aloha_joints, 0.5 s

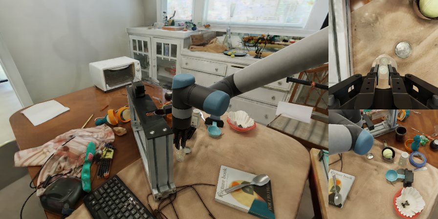R joints -177 -54 93 -129 -90 24, 646 168 84, 0 0 -100, -36 -93 0, 15. Camera 295 576 579, 63 -58 -51, -68 -73 -2
[-3.091, -0.949, 1.625, -2.249, -1.568, 0.424, 0.18]

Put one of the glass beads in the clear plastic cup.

[-3.093, -0.940, 1.636, -2.270, -1.569, 0.422, 0.36]
